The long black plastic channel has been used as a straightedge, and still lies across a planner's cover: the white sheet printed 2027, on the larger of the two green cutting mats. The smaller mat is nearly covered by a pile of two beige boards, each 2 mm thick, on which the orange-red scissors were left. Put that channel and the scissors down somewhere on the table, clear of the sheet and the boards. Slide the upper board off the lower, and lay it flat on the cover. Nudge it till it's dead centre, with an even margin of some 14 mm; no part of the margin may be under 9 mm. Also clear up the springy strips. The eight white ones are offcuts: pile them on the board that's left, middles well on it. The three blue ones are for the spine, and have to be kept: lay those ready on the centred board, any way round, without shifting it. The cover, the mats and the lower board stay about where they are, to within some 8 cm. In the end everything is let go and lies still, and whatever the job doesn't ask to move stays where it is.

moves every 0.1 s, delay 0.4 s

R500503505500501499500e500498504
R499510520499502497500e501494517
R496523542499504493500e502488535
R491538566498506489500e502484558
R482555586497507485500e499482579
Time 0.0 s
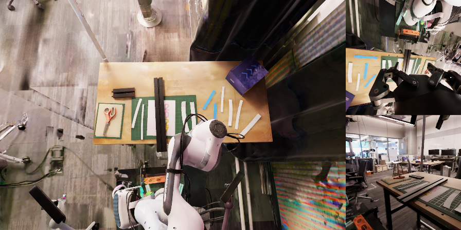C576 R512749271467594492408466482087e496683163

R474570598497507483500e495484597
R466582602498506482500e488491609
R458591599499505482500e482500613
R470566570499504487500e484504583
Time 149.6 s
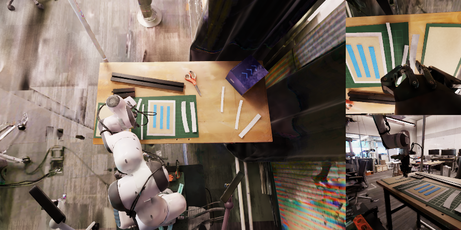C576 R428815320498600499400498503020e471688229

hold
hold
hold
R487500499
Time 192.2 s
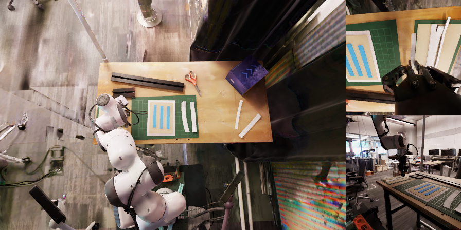C576 R418816322500600500400500505013e466691232

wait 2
R486499496
R471499493
R458499491
R463500494
R461503495499499500490
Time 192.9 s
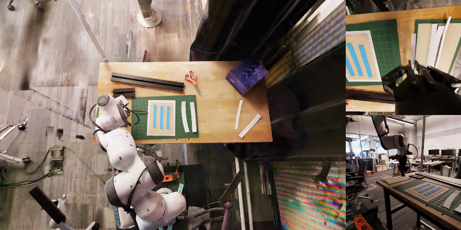C576 R418816322500600500400500505013e466691232

R460506497
R455507497
R460516498
R468525500
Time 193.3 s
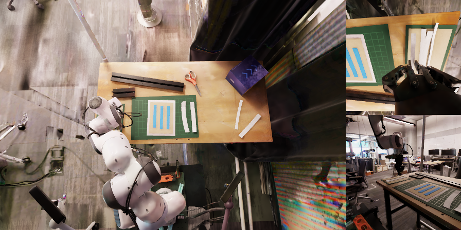C576 R408815319500600501400500504013e463691231

R481526502
R489524506
R492517508
R493512508
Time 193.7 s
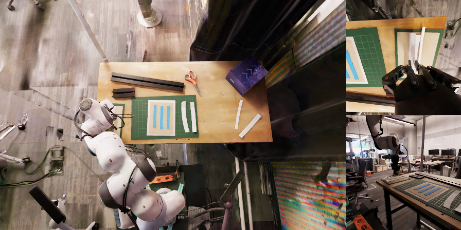C576 R397816316500600500400500503013e459694233

R493508508
R493507508
R493506507502501502514
R494505507502501502511
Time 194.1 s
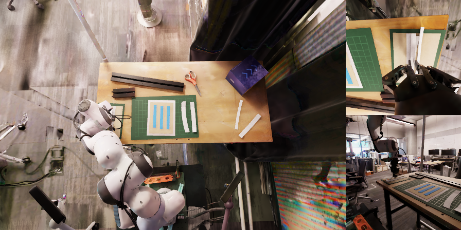C576 R395822315502600498400502503013e456697235

R494505506502501502511
R494505506
R500492505501501502527
R507479504501501502527
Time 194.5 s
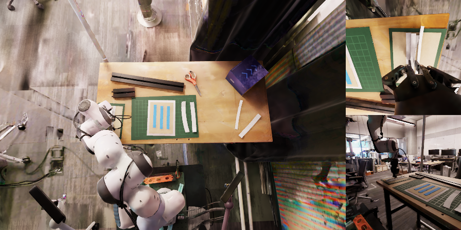C576 R395823316502600499400502503016e456697236

R523478502500503501523
R537480499500504501515
R549486494499504501506
R542491489
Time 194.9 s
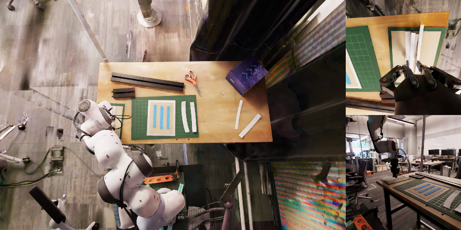C576 R394822317501600500400501504031e456697236

R543494487499502501500
R544495487499501501500
R548496487500501502500
R538496489
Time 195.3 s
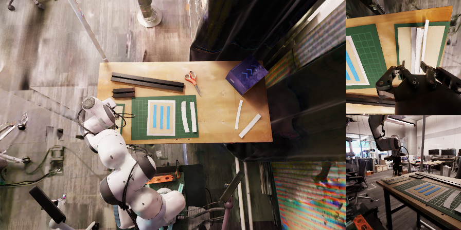C576 R402818320501600501400501509050e460694234

R540495488500501502500
R542495488500501502500
R547495488500502502500
R537495489
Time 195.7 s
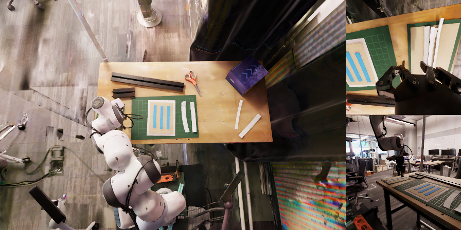C576 R414818319502600500401502513050e464691232

R539495489500501503500
R540495489500501503500
R546496489500502503500
R536496489500501503500
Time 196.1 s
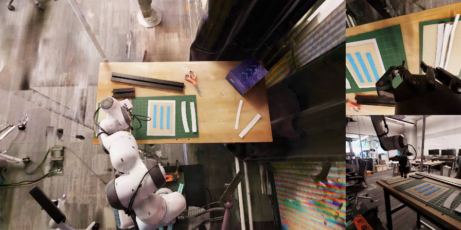C576 R426818319502600500401502516050e469689230

R537496489500501503500
R538495489500501504500
R541496489500501504500
R534496490500501504500
